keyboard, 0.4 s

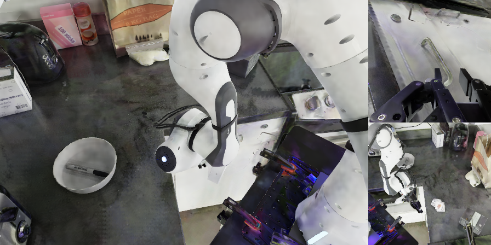R 128 806 593, 52 62 58, -36 78 -51, 31. Camera 715, 0 75 66, 100 0 0

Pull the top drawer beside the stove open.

> d4 f10 w7 i1 q1 j1
